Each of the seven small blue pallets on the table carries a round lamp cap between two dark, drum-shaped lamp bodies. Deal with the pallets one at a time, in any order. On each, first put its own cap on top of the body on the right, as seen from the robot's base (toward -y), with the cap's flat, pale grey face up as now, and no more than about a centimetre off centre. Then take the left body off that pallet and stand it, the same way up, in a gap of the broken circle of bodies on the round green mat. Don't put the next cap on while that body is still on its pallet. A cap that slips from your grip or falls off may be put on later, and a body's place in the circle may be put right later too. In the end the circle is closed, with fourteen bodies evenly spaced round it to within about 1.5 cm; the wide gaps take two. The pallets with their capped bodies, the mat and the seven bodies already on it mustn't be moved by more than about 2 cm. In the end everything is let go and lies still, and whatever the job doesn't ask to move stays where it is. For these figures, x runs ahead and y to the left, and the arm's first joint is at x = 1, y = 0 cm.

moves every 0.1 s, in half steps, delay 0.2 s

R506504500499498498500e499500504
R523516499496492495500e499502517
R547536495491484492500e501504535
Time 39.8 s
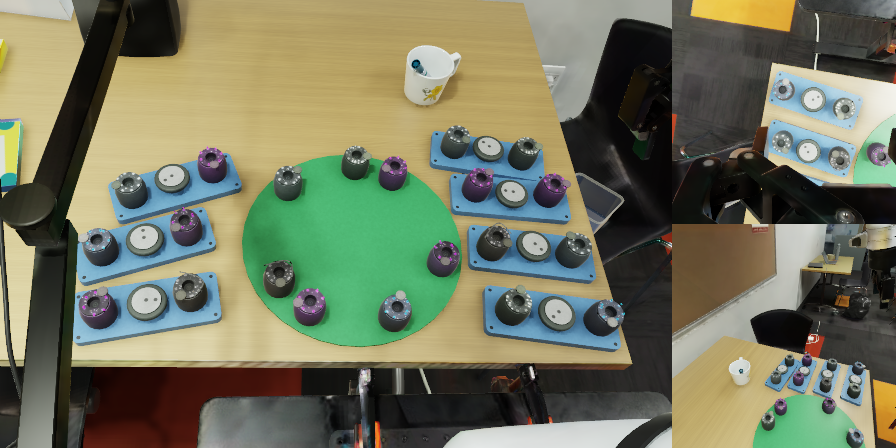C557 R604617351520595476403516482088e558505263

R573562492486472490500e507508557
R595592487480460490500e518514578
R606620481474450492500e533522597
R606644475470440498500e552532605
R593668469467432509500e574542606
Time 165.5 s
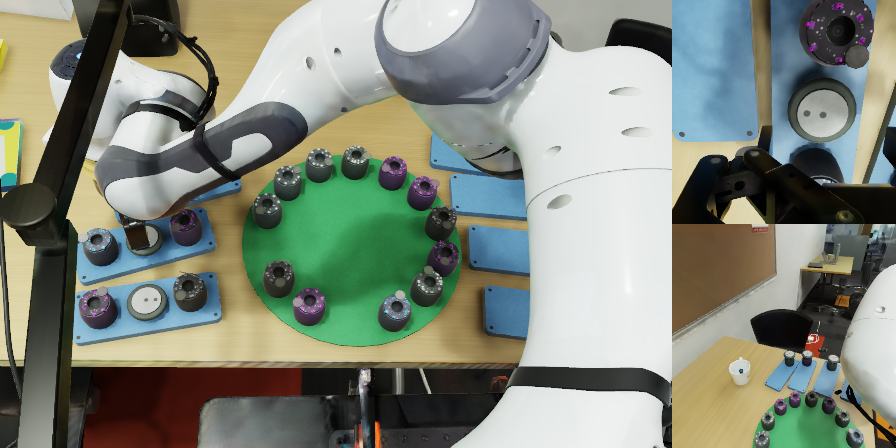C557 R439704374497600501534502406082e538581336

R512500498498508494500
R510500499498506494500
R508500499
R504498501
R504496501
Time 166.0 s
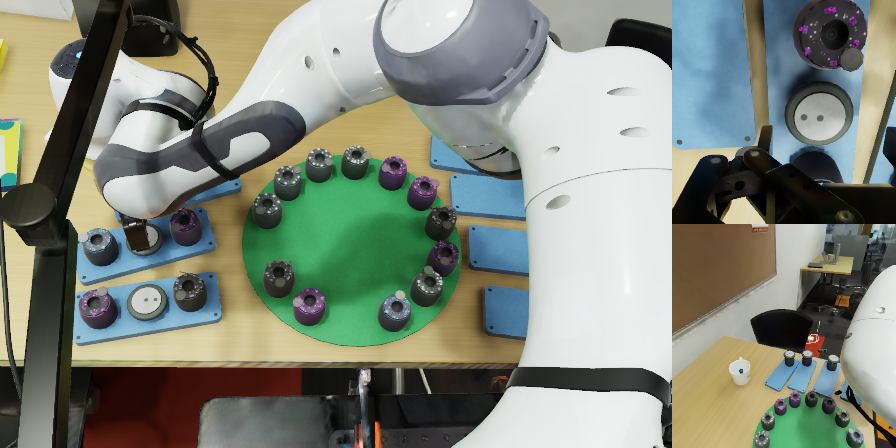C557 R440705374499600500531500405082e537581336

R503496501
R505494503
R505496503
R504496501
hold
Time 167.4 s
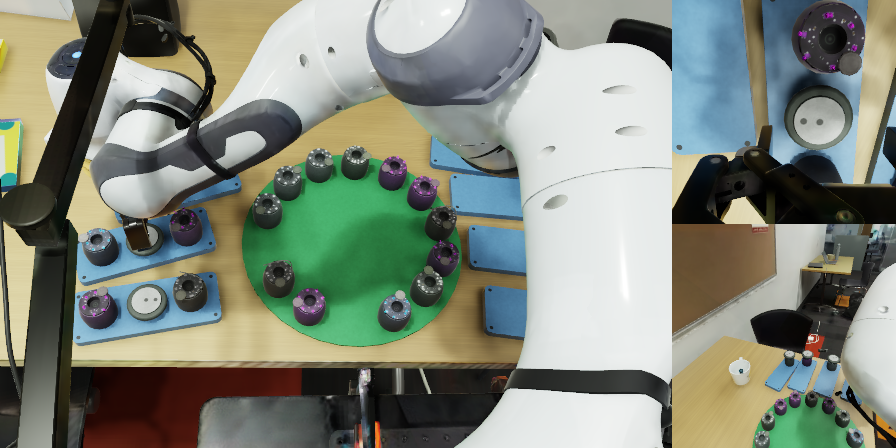C557 R442706374502600500531500405082e536581336

R482570504500500506500
R481556506501500508500
R480544509501498508500
R479528511503498508500
R477520514503498509500
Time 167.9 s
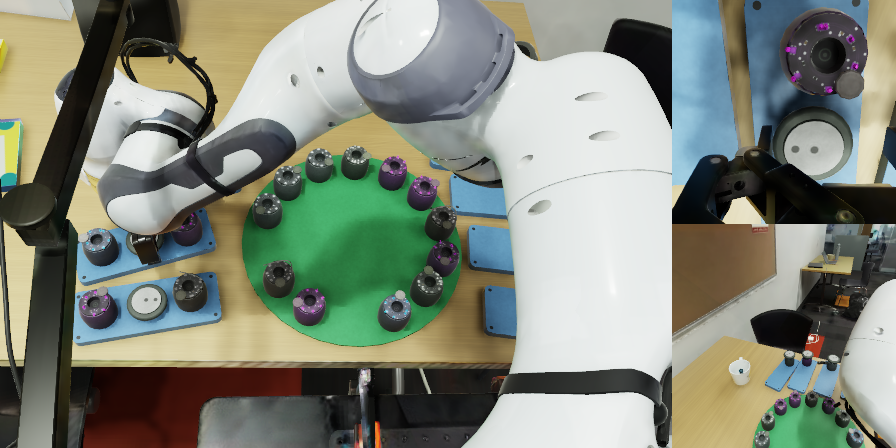C557 R443714372504600499530498405082e534585335

R477518514503498509500
R479518513503498508500
R484516510502498506460
R487512504501498504460
R490506501499498504460
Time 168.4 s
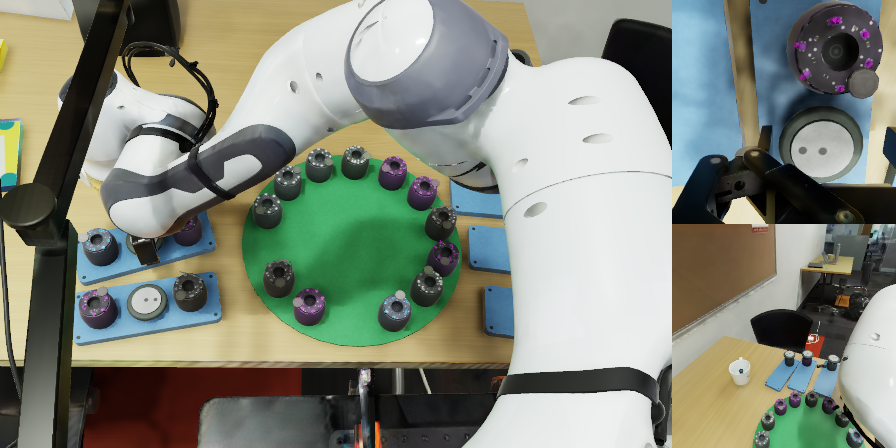C557 R442716374502600501530500405080e533587335

R494500500499498503460
R498496501498500501460e496492499
R499496498500500500460e496490499
R504478494500500500460
R509462489
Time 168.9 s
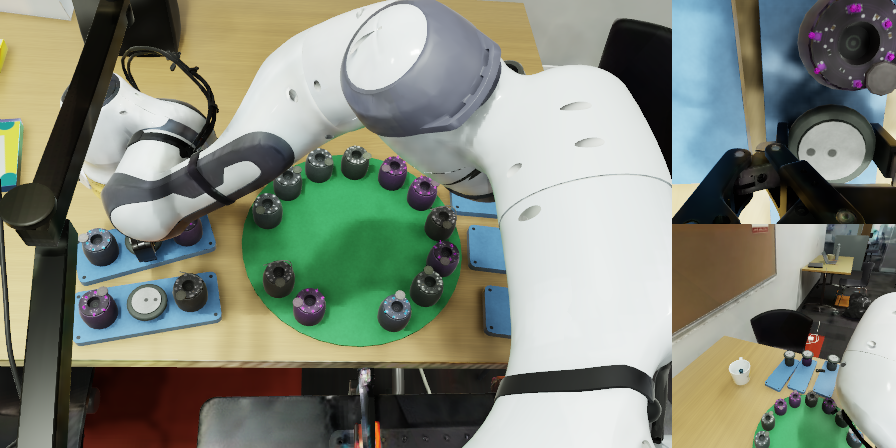C557 R440717375500600501531501405061e533589335

R513438487
R518416485
R520410485
R527412487498502494490
R528432489497502492490
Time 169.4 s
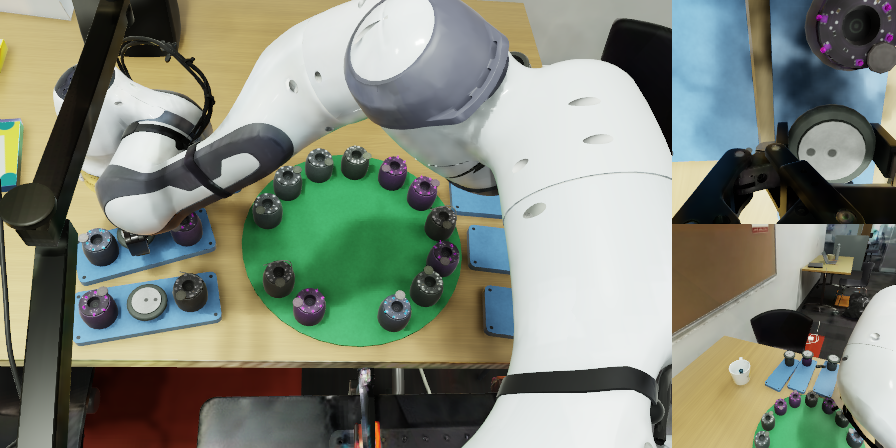C557 R437710375497600502532503405061e534585335

R528448489497502491490
R527466485497502491490
R528478482495502491490
R530484482496500493490
R530486483497500492490
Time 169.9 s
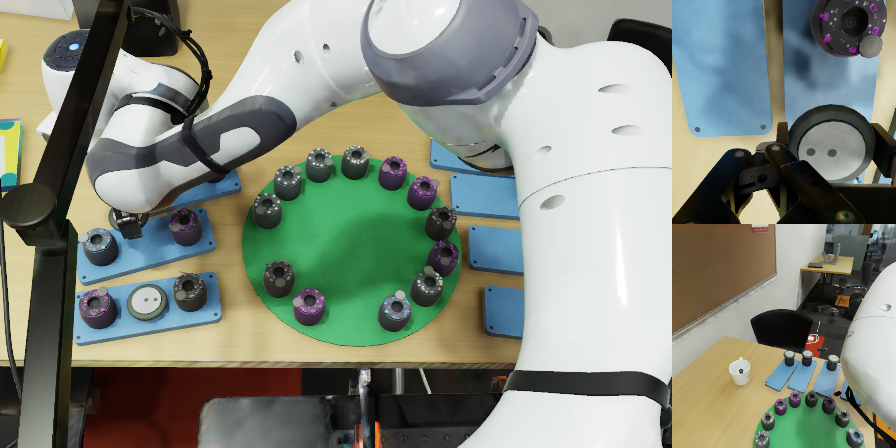C557 R437703376497600502531503405061e535580336

R528486484497500492490
R528486484497500492490
R525486487497500492490
R518486492
R511490496
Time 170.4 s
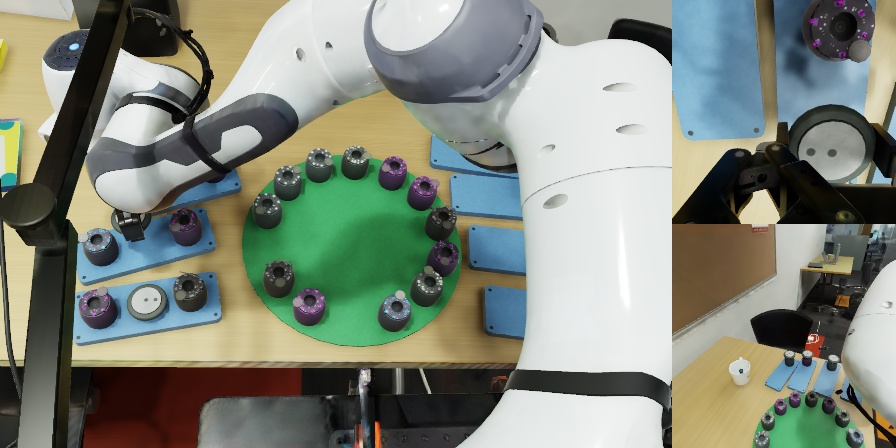C557 R439702375499600501531501405061e536579336

R504496499
hold
R497504499
R496504501
R496504501
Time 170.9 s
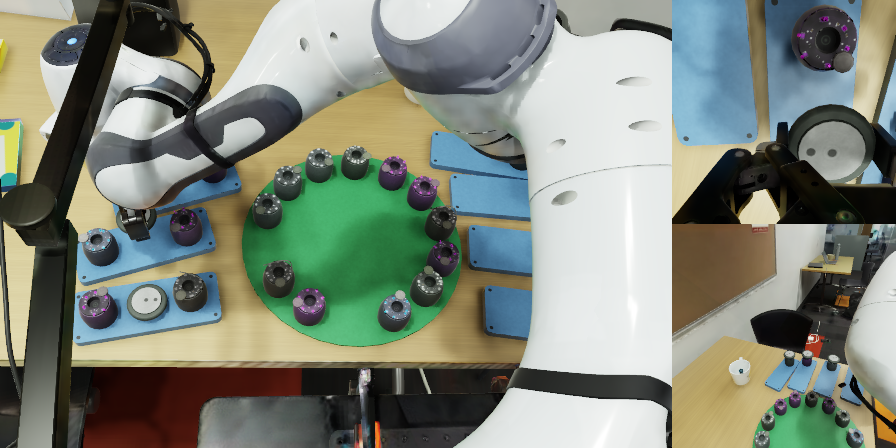C557 R441700374501600501531500405061e538576336

R497504503
R497504503
R497504503
R497504503
R497504503
R525504511
R548502518
R562502521
R564502521
R556502515
R544500511503494503490
R532500508503494503490
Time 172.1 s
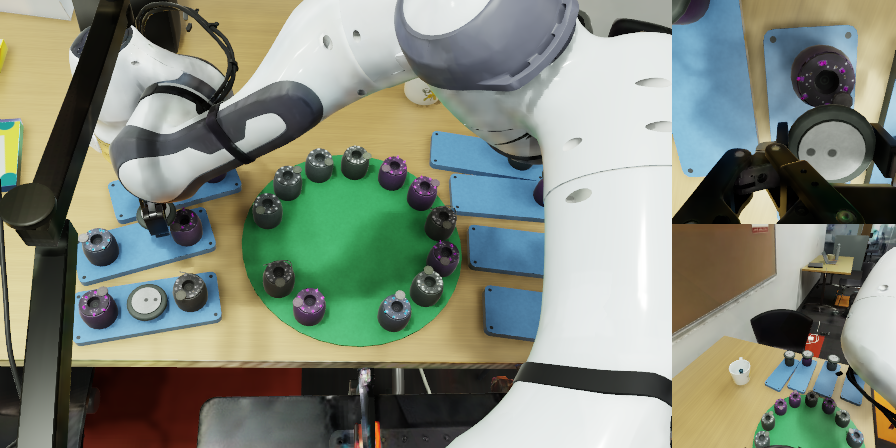C557 R450702378502600499528498404061e542576336

R526498508506492504490
R519500506506492504490
R517502507506492504490
R515504506505492503490
R515504506505492503490
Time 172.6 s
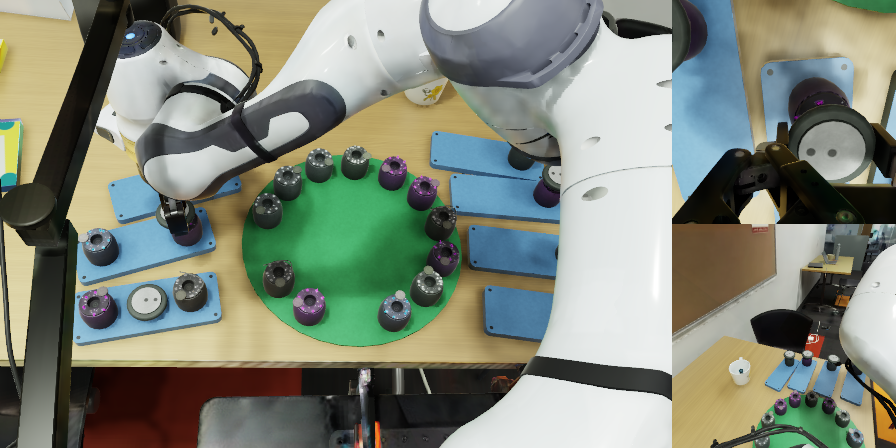C557 R455704379501600498527498404061e546576337

R510504505506492504490
R506500504506492504490
R503498503506492504490
R501496502506492504490
R501496502506492504490
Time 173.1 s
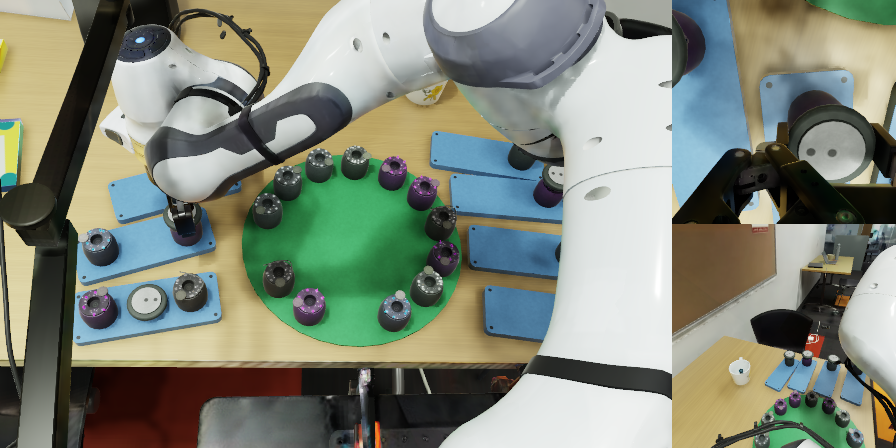C557 R457705379502600498527498404061e547576337

R501496502506492504490
R501496502506492504490
R503496501505492503490
R502496499503494501490
R502496499
R501496502
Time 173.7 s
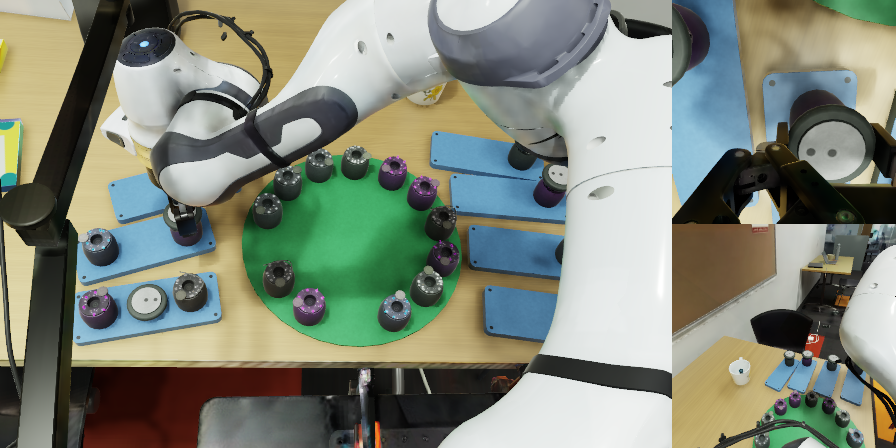C557 R457705379500600500530500405061e548576337

hold
hold
hold
hold
hold
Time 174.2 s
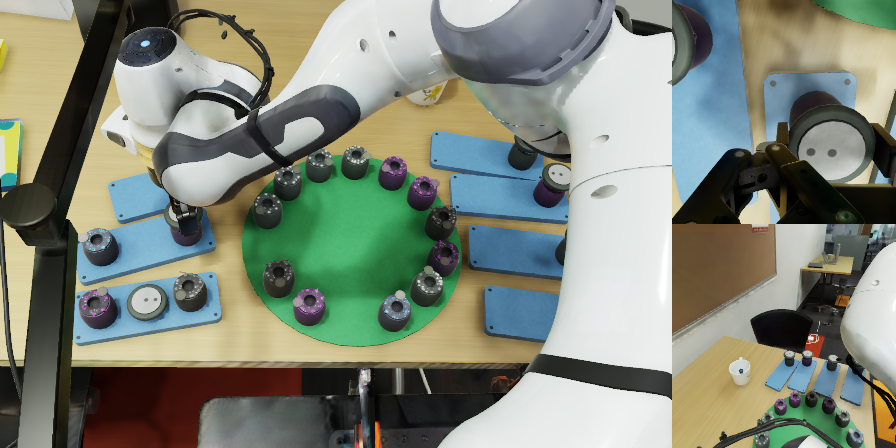C557 R458704380500600501531501405061e548575337

R497502499500502500521
R497504499500502500521
R497504499500502500521
R497504499500502500516
R473492488500498500507
R446482476499496503500
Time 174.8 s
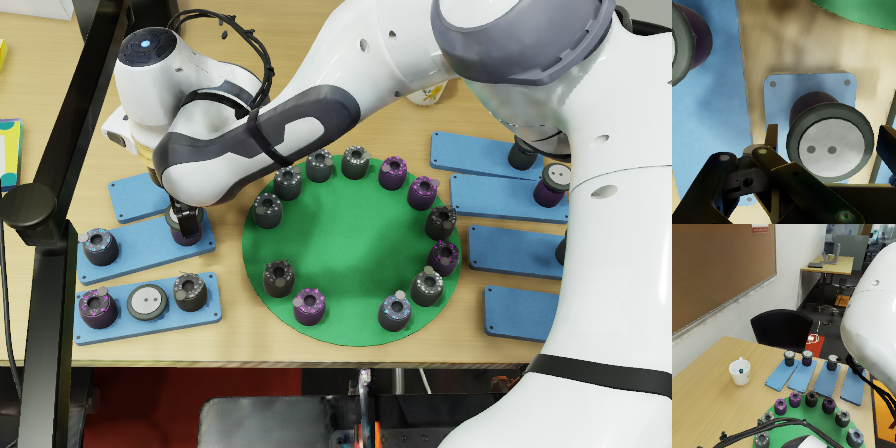C557 R458704380500600501531501405082e547575337

R446480476
R428482476497488503500
R421488478497482503500
R409494480496474506500
R404500479494472506500
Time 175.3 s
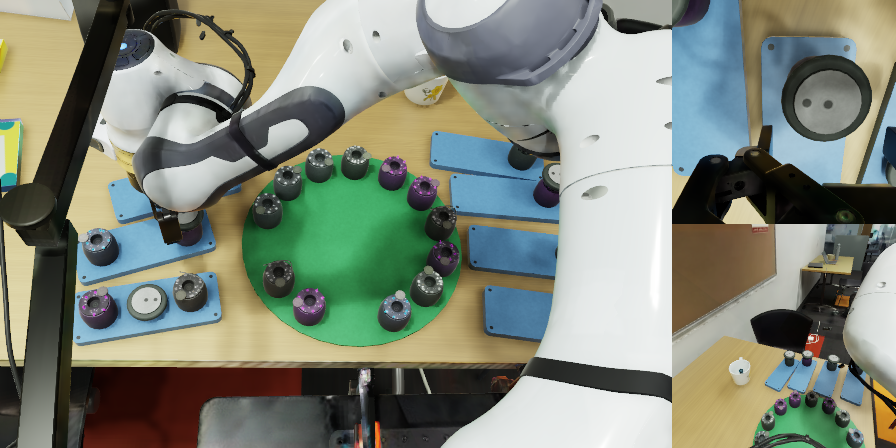C557 R449702375498600501537502407082e543575336

R409508480492472507500
R420514483489476506500
R435518488489480504500
R449518492490486501500
R460518494490490501500
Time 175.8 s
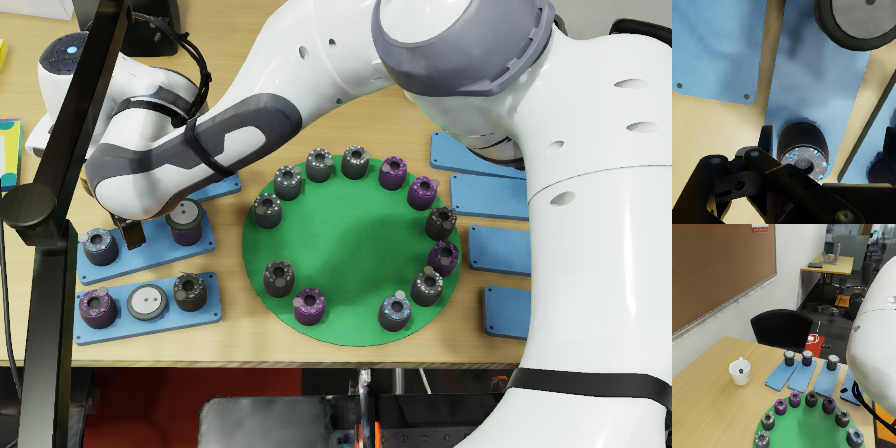C557 R433701371493600500553504415082e536578336

R468518494489492499500
R473518494489492499500
R477516495491492499500
R477516495491494499500
R478516492491494499500
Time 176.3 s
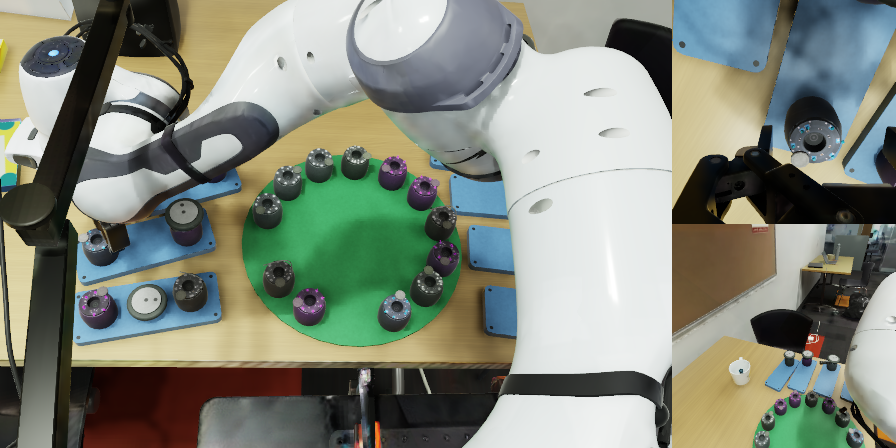C557 R427702370491600498559504419082e532582335

R479516494491494499500
R484514495491496499500
R491512497491498497500e482516496
R496510499491500497500e484514497
R498508501492500496500
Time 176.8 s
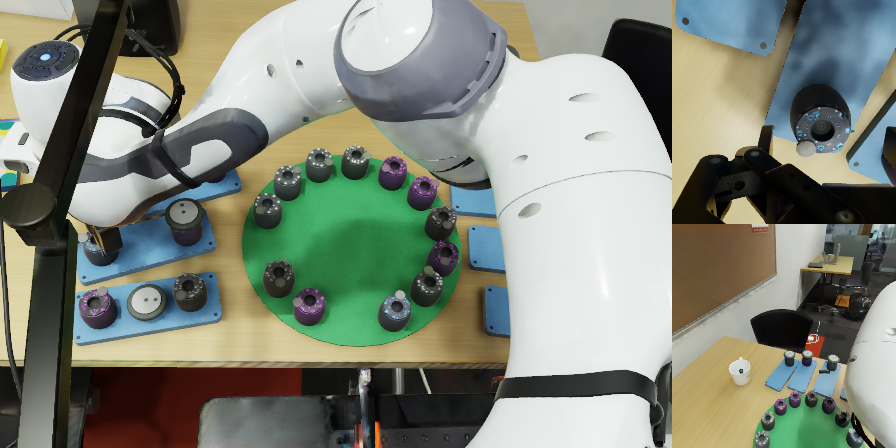C557 R424703368490599497562504421082e530584335

R501510504494500496500
R501510504494500496500
R501510502
R500508500
R499506498
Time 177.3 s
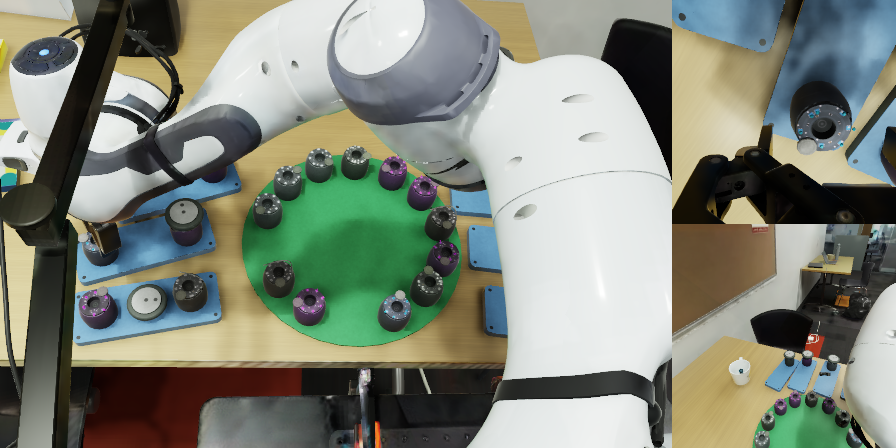C557 R424704369491599495562501421082e529585334

hold
hold
hold
hold
hold
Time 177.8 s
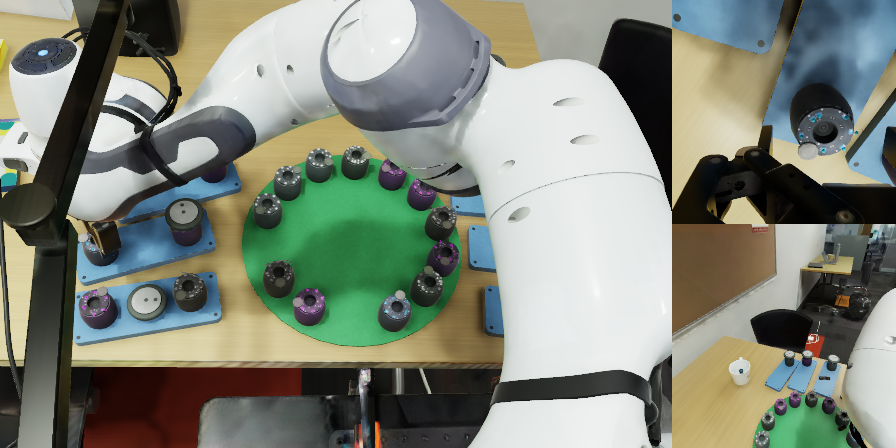C557 R424705368492599494562500421082e528587334

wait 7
R501520502
R497540503
R498560501
R500576500
R496564501
R492544507e478522491
R486524513508500504500e480510492
R484512516508500504500
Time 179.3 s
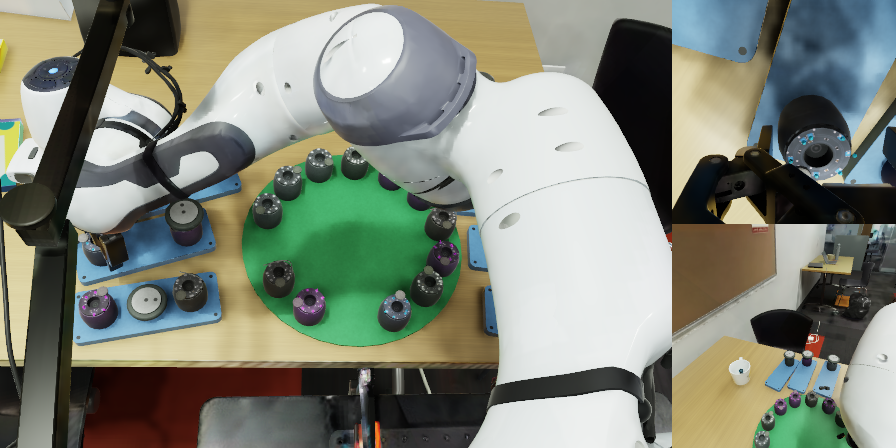C557 R426713366494599491561497421082e527591333

R486508513506500504500
R487506511506500504500
R492506509505500503460
R495504504503500501460
R499502503502500499460
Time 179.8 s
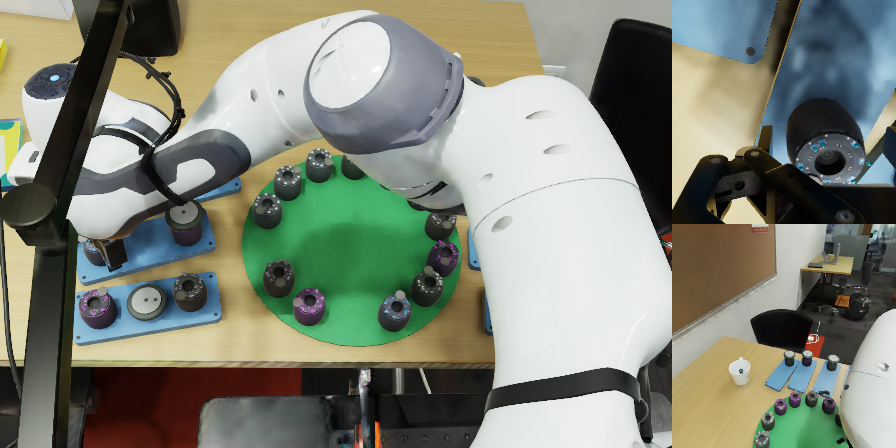C557 R424714368492599493562500421080e525592333

R500498500500502500460
R502498499500502500460
R502498499500502500460
R507480496500500500460
R510462492500500500460
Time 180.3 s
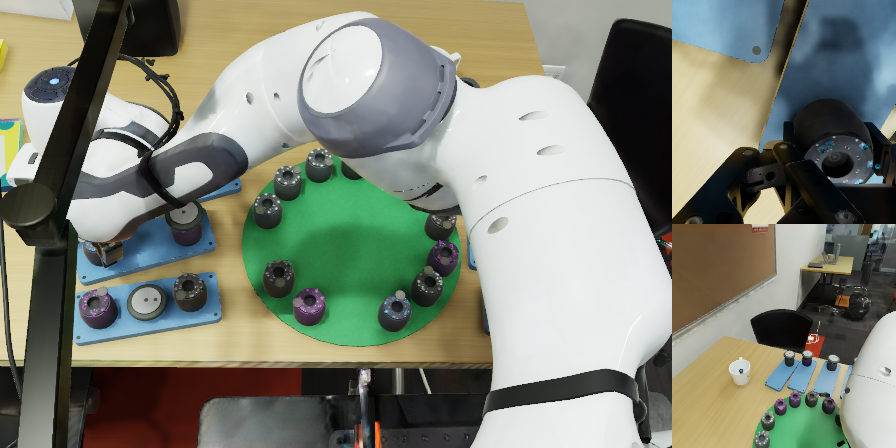C557 R424715368492599494562501421053e525591333

R511438490e520438508
R514418485e527424510
R514414487
R517418488
R515438489
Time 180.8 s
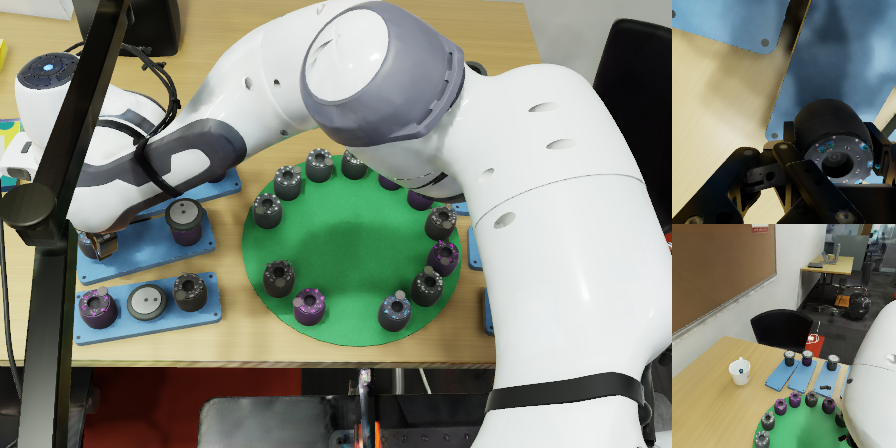C557 R422707369491599495562502421053e525587333

R513456487
R514474485
R515484482496502495490
R515488482494502496490
R515488482494502496490
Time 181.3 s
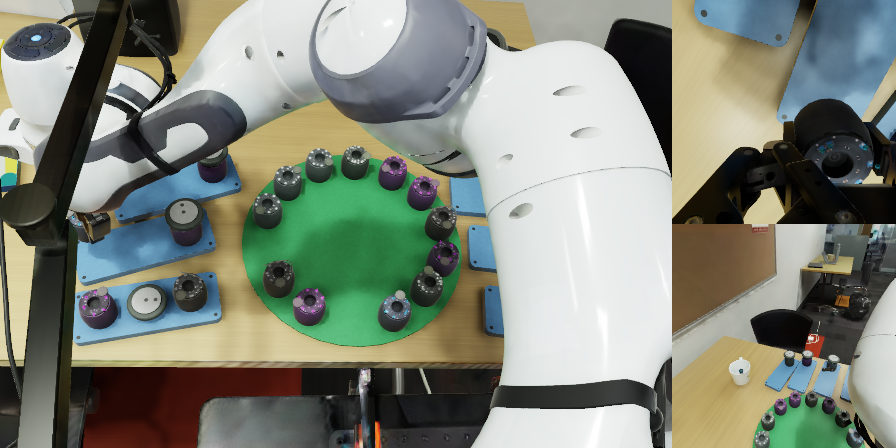C557 R422700370490599496562503421053e526581333

R516488484496502495490
R516488484496500495490
R514490487
R512492492
R508496497
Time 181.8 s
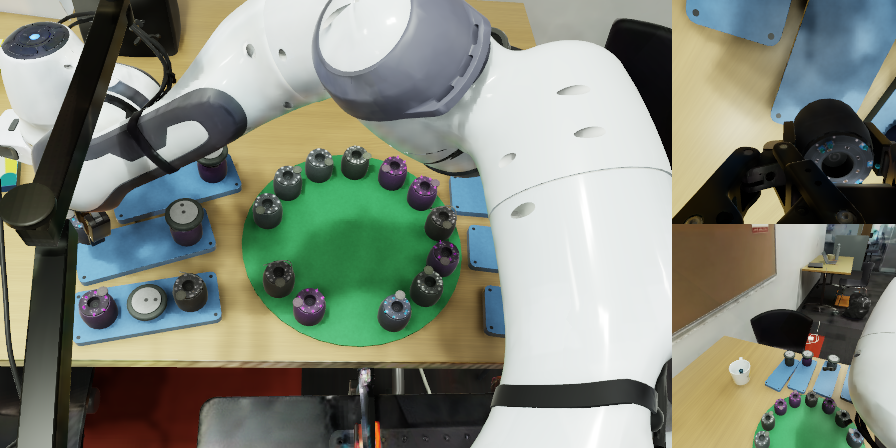C557 R423699369491599494561501421053e527580333

hold
hold
hold
hold
R497500503
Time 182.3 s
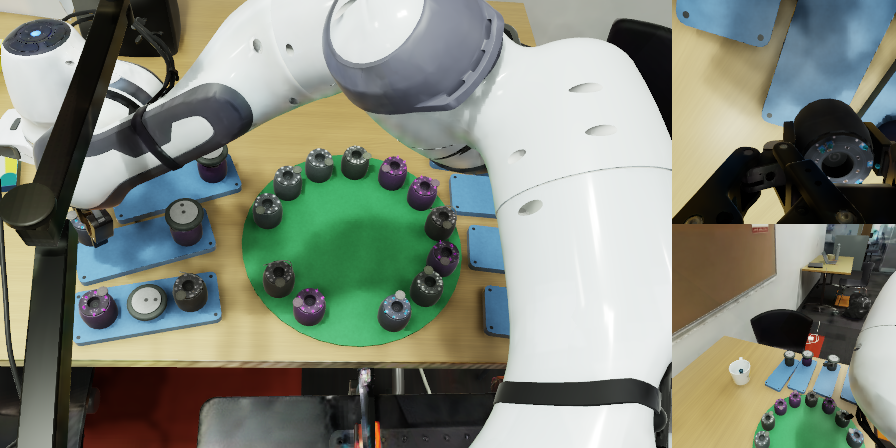C557 R424698368492599493561500421053e528579334

hold
hold
hold
hold
R519492500
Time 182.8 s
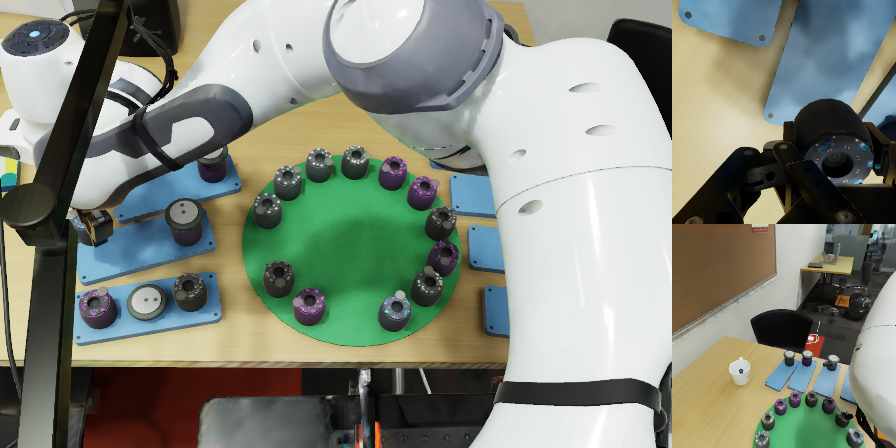C557 R424698368492600494562500421053e530578334

R540482499
R568476502500492500490
R590472505501482502490
R599472505499474503490
R602478503499468503490
R602482502499464503490
R593486500499464504490
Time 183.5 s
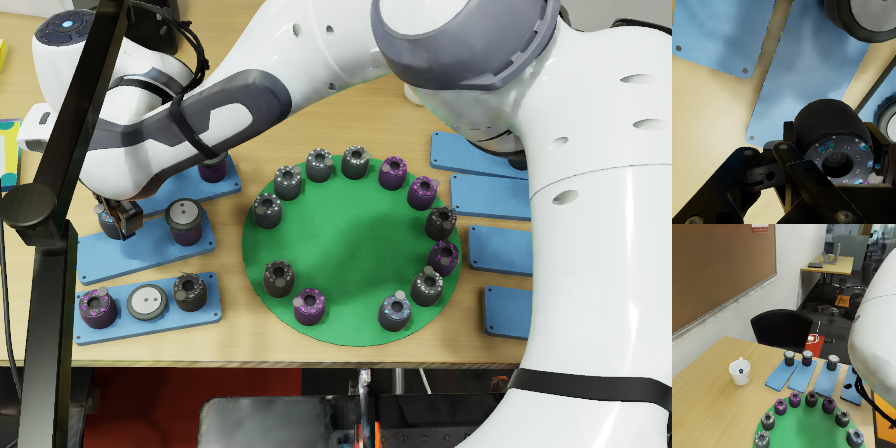C557 R438695370494600494568499426053e539574335

R590488499499462504490
R590488499499462504490
R587488500499462504490
R589490502499462504490
R590492503500462506490
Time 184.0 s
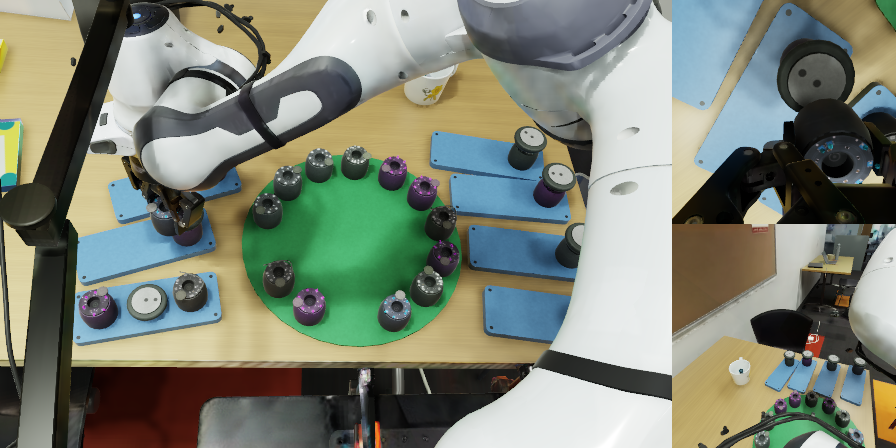C557 R457695372496600492581498441053e553569336

R588494504500462506490
R583500503500462506490
R580506505500462506490
R571522505500462506490
R568538507500462506490
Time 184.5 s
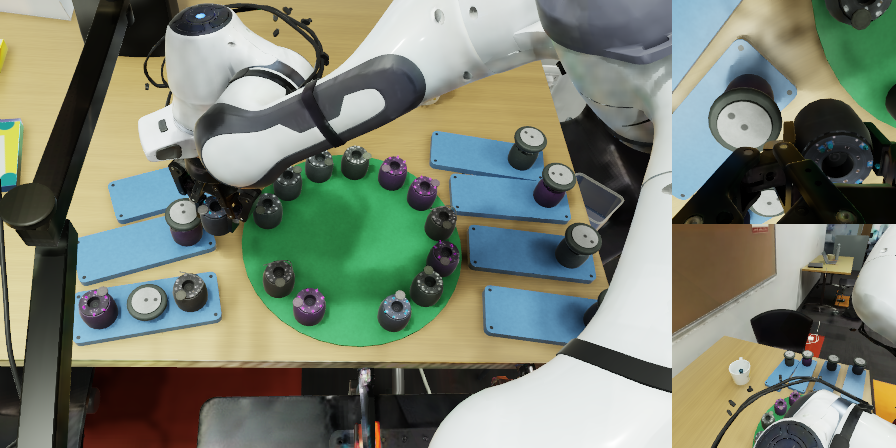C557 R475696373498599490591498459053e564567334

R557556506502462506490
R540566506500464506490
R516556503499472509490e516546505
R497554503499478511490e511552507
R489552510500482513490
